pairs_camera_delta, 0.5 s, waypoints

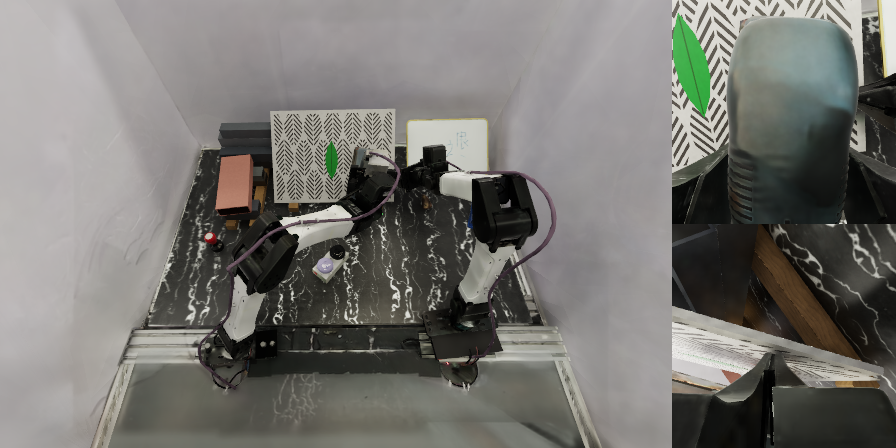R 193 -163 992, -38 -23 89, 27 90 35, 0. L 98 -134 884, 7 -69 72, 99 10 1, 69. Camera 852, -2 -52 -86

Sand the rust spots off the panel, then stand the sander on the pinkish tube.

R: position x=+2 y=-9 z=+9 rotation rx=+1.5 ry=+1.5 rz=+0.8 | L: position x=+0 y=-33 z=-10 rotation rx=+6.4 ry=+3.5 rz=-7.2 grip=-40
